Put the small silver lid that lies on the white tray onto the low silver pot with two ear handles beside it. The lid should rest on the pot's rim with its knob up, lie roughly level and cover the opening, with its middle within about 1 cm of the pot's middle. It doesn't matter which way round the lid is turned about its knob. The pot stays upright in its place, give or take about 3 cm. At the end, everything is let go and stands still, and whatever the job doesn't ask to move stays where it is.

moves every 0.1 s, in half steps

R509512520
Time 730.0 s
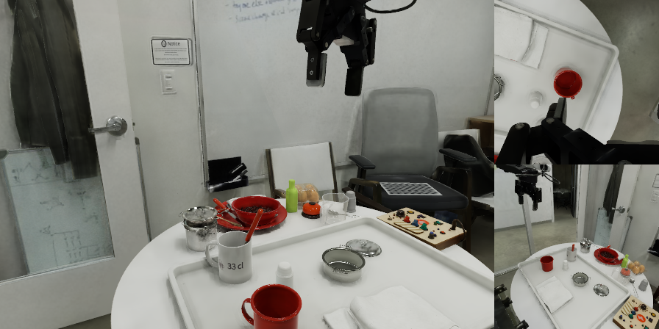C516 R529511353491598485430482431089e623408291

R520522538
R541544576504500499500
R555562607
R568580631507498496500
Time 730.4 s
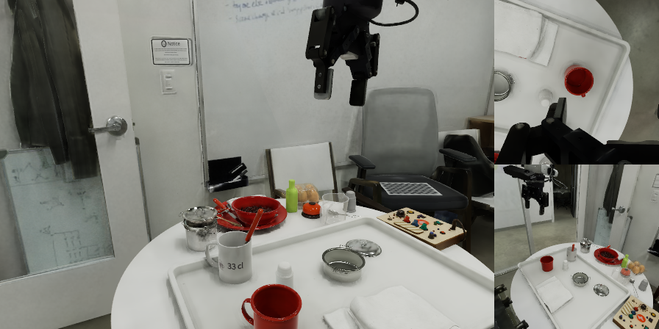C516 R534516363490599486429483431089e622409295

R573590642507498494500
R573596642507496494500
R568598641505496495500
R563598643505496495500
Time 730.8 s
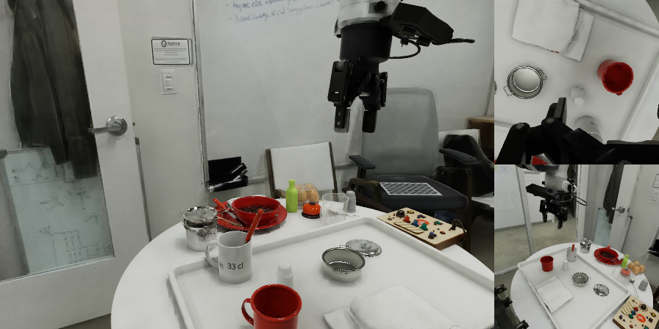C516 R546530382492599489429487431089e617411306

R559598646507496494500
R557602646507496494500
R557606644507494496500
R556612642505494497500
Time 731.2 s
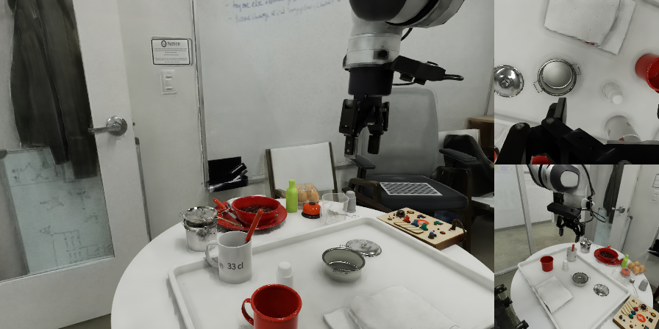C516 R556546401494599492428490431089e611417320

R556616642505496495500
R554622641507496494500
R551626639507496494500
R548632636507494494500
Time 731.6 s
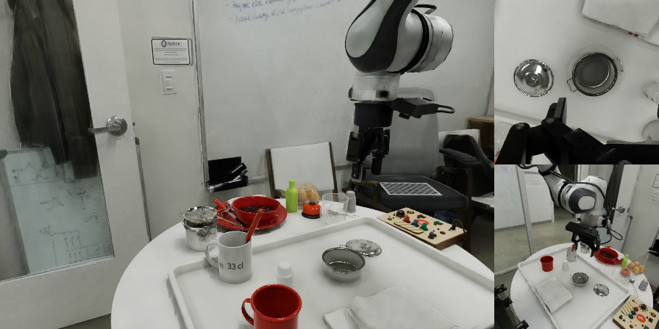C516 R566563418496600494428493431089e607427335

R547636632507494496500
R546642628507496496500
R545648623507496496500
R537644610505496497500
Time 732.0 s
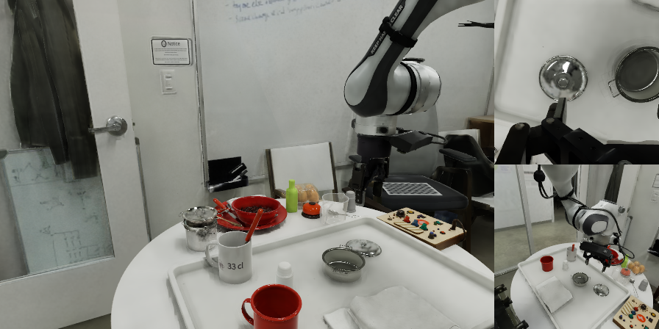C516 R574583433498600497428496430089e604442349

R530638600505496497500
R520616582505496497500
R512598569505496497500
R503560551506494498500
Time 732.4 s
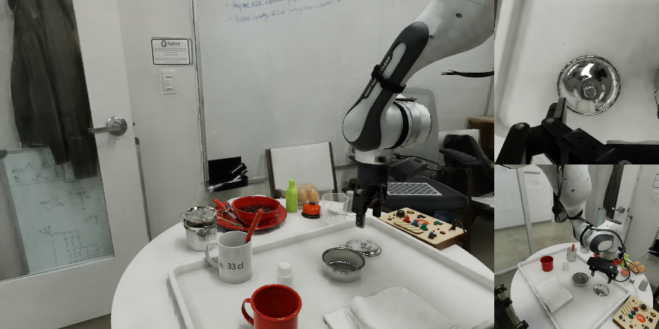C516 R578601441499600498428498430089e603457358

R500530539504494499500
R500508531
R500498525
R501496520
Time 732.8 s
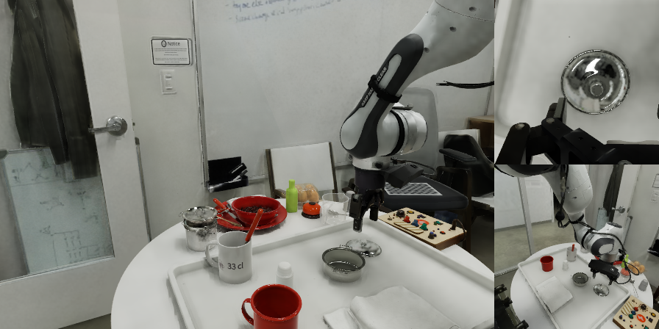C516 R577603444499600499429499430089e602461360

R504498515
R505500511
R504502507
hold
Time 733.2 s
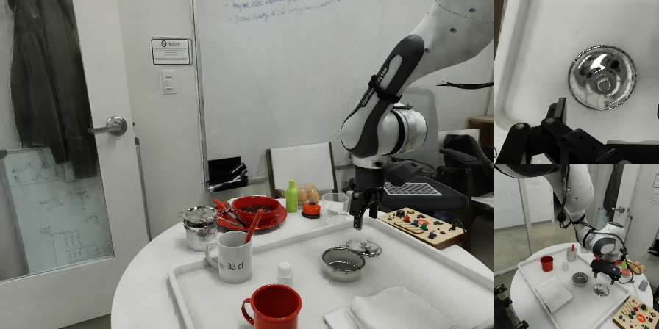C516 R578603446500600501430500429089e603462360

hold
R497500495
R497498495
R497498497
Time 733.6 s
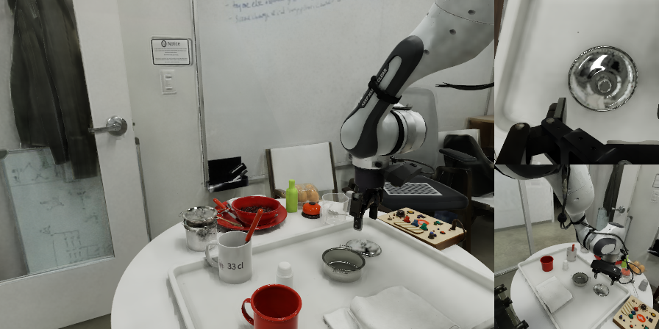C516 R578603446500600500430500429089e603462360

R497498497
hold
hold
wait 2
R501518498500502500460
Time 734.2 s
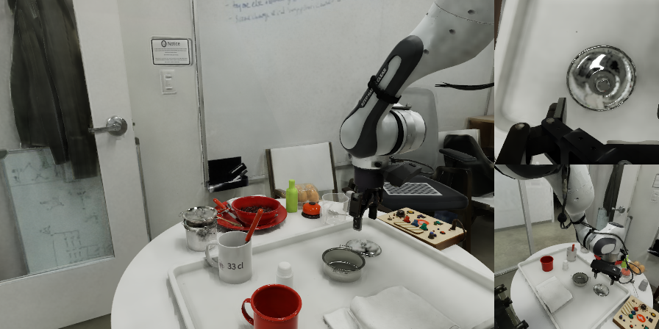C516 R577603446500600499430500428088e603463361

R501532498500502500460
R501544498500502500460
R501540502502502499460
R498538509502502501468
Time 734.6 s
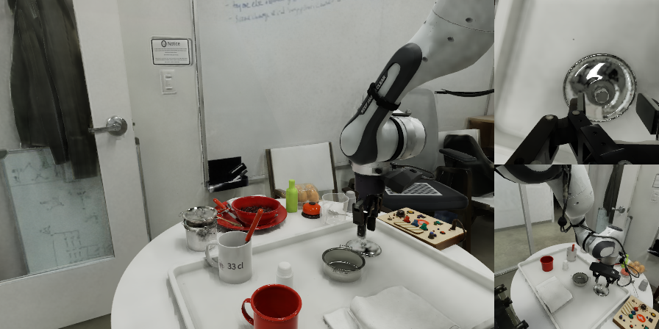C516 R578608444501600498430499428050e602465361

R497534511504502501479
R495530514504502501489
R495528514505502503500
R495528514507502502500
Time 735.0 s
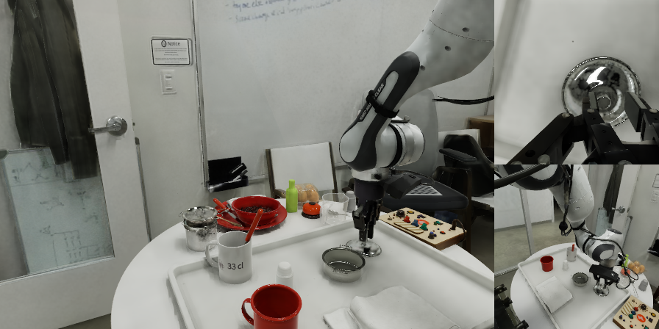C516 R578611444501600497430498428034e602468362

R495528514507502502500
R495528514507502502500
R495522514507502502500
R496516516507502502500
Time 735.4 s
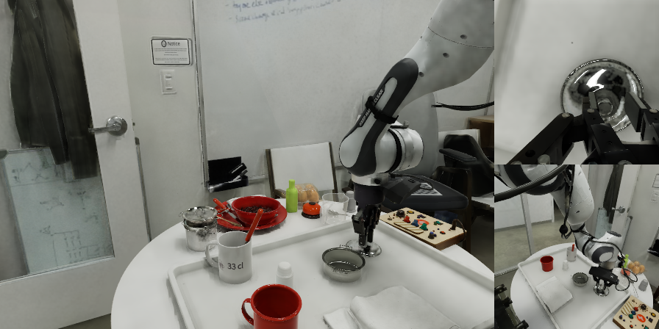C516 R578614444501600497430498428034e602470363

R496510516507502502500
R496508516507502502500
R497506513507502502500
R497506513507502502500
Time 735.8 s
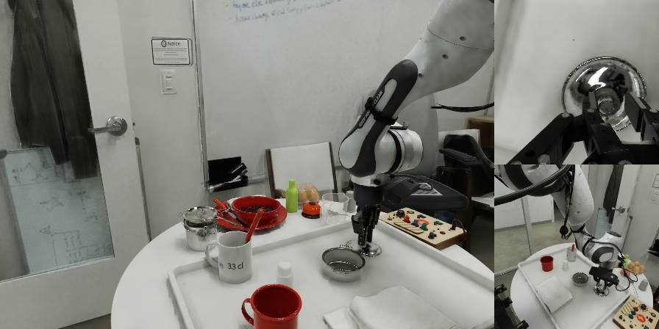C516 R578614445501600498430499428034e602471363

R498508509
R499506504
R499504502
hold
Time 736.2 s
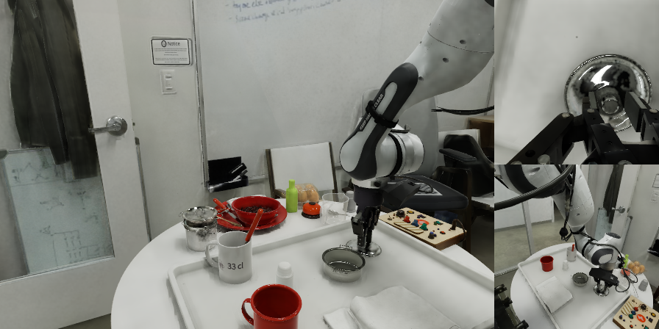C516 R578616445500600500430500428034e602471363

hold
hold
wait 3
R499498498498500501467
R499498498498500501467
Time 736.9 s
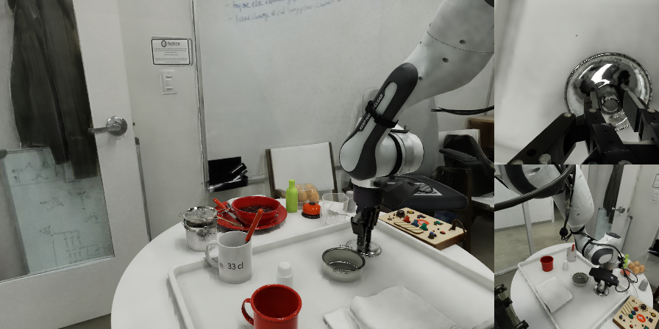C516 R578615446500600500430500429025e602471363

R499498498498500501470
R501498498498500501480
R501498498498500501485
R501498498498500499485
R501498498498500499485
hold
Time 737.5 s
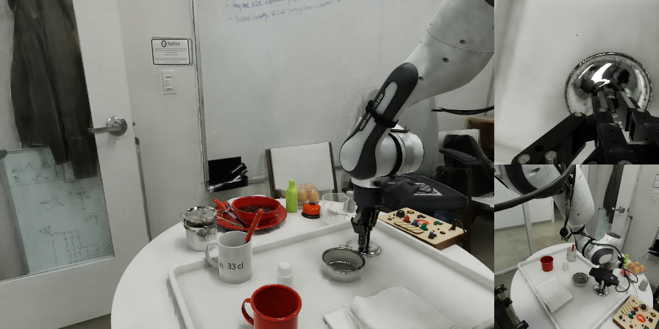C516 R578615446500600500430500429016e602472363

hold
hold
hold
R500464500
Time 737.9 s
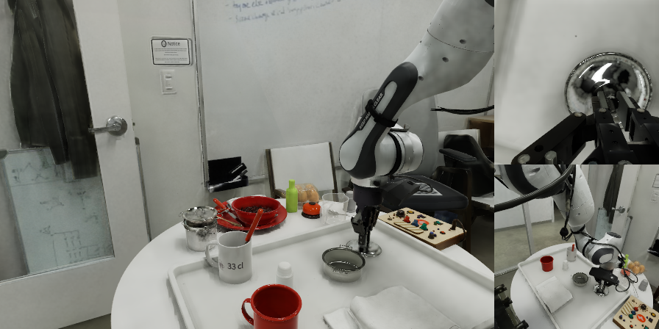C516 R578615446500600499430499429016e602471363

R500428500
R498386494
R496356486
R481358451
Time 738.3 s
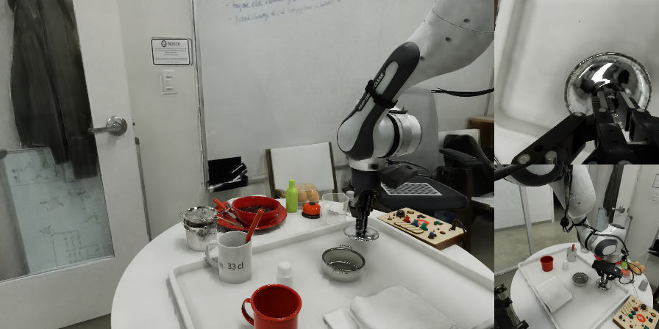C516 R576603449499600500430499429016e602464361

R465374416
R446426382
R435468362
R432510359
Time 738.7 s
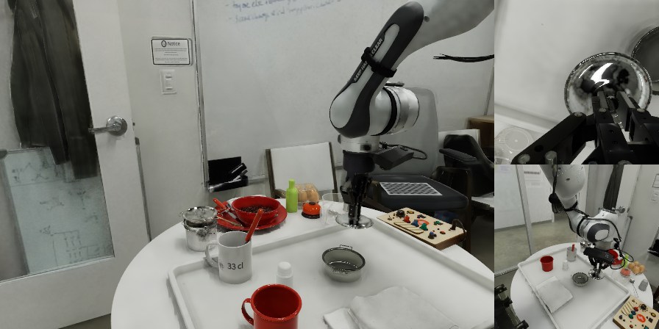C516 R566592436499600498430498429016e599452354

R434534367
R449550392506500498490
R460556413506500500490
R480538449506502500490
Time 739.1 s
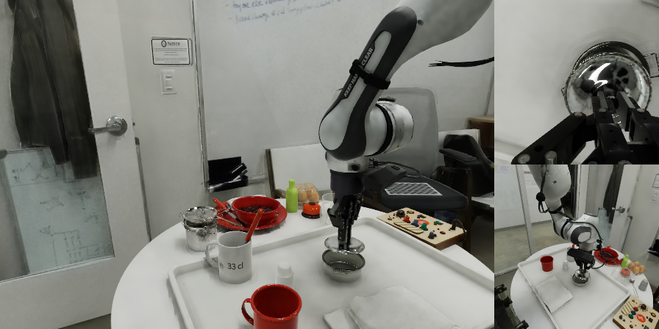C516 R556599420501600497430498428016e593451350

R496522476506502500490
R505508495507502502490
R506500500507502502490
R506500500507502502490
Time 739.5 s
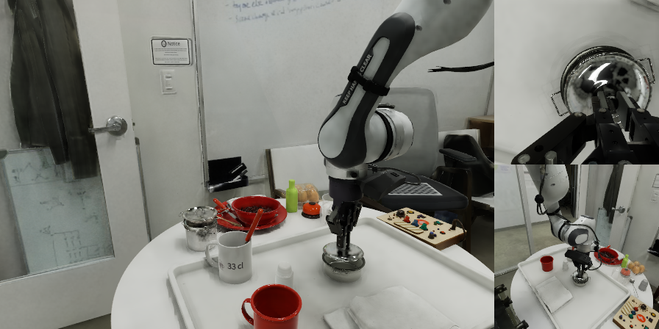C516 R555601418501600497430498429016e592451350

R506500498506502500490
R507500496
R505498497
R503496497
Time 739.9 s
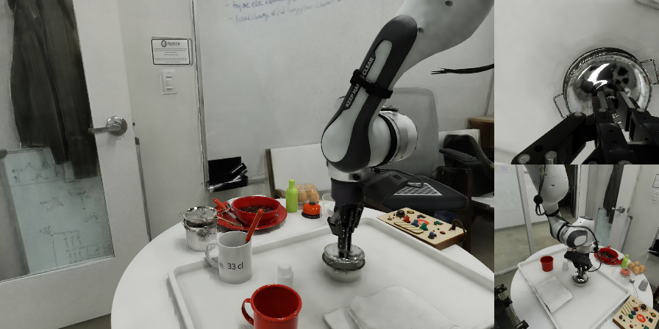C516 R556602418500600499429500429016e592451350

R501494498
R499492498
R497492497
R498494499
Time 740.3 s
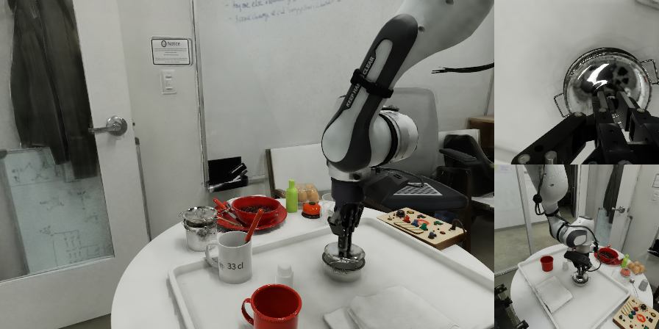C516 R556601418500600500429500429016e592451349

R499496498
hold
hold
hold
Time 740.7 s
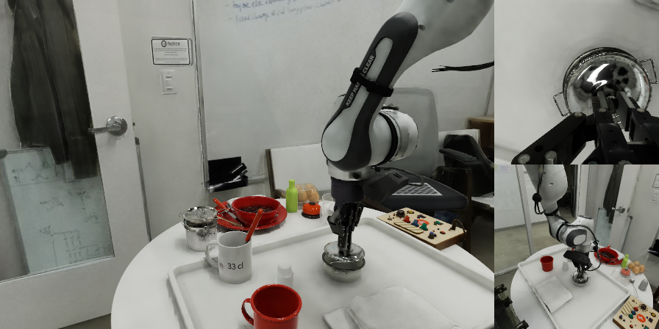C516 R556601418500600500429500429016e591451349

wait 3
R500508500
R500514500
R500520500
R500524500
R499528502
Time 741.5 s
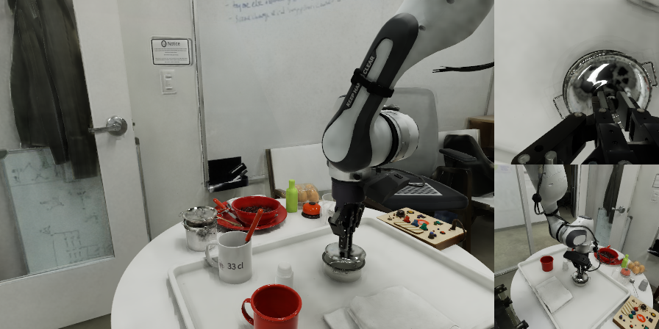C516 R556601418501600500429500429016e591451349

R497532503
R497530505
R494526508
R492520510
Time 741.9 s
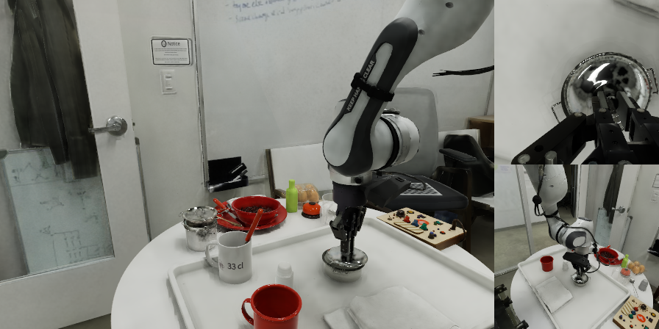C516 R557603417501600499429500429016e591452349

R491518513
R491516513
R491516515
R491516515
R491514513
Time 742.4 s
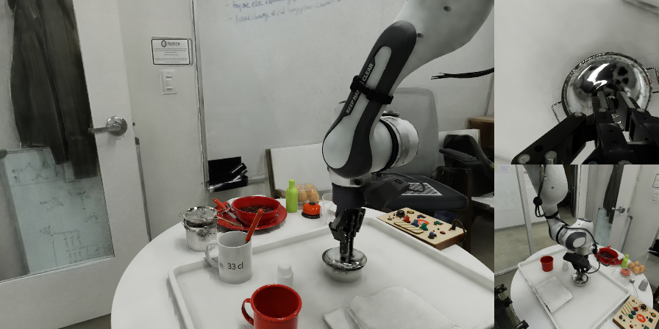C516 R557604417501600499429500429016e591453350

R494510508
R495504505
hold
hold
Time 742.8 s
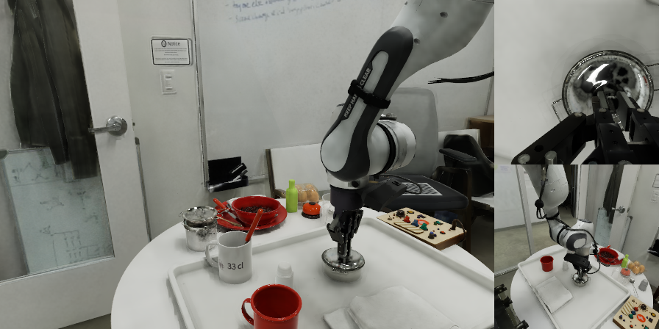C516 R556605419501600500430501429016e590454351

hold
R501498498
R503498497
R503498497
R503498497
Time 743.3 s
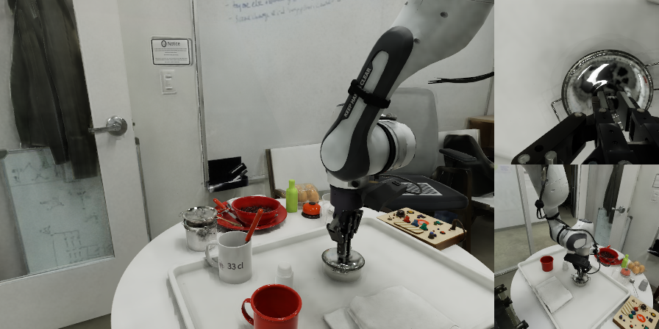C516 R556605419500600500429500429016e591454351

R503498497
R503498497
R503498497
R501498498500498500516
R501498496500498500516
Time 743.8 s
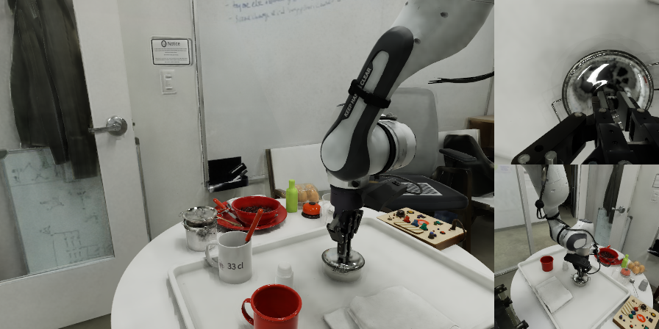C516 R556605419500600500429500429020e591454351

R501498496500498500516
R501498496500498500507
R501498496
R501498498
